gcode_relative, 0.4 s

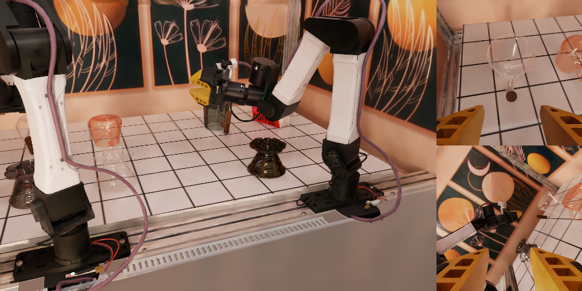R 308 -30 226, 41 90 15, 53 -10 -84, 41. L 414 413 174, 76 -15 -63, -18 -98 2, 53. Camera -615 256 467, 86 -33 -39, -36 -93 1

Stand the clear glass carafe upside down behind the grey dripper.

T1 G91 G1 X0.0 Y0.0 Z0.0 A0.0 B0.0 C0.0 S41.9
T2 G91 G1 X0.5 Y-0.2 Z0.9 A0.1 B0.1 C-0.3 S54.0
